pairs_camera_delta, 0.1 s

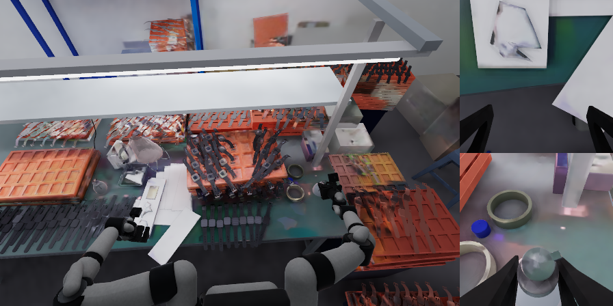R 496 167 1217, -18 -36 92, 98 -17 12, 35. L -426 385 1058, 2 47 88, 100 6 -5, 88. Camera 1179, -1 -63 -78

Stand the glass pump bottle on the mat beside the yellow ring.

R: position x=+6 y=-1 z=+5 rotation rx=+0.6 ry=-0.2 rz=-0.3 grip=-6 | L: position x=+0 y=+0 z=+0 grip=+2
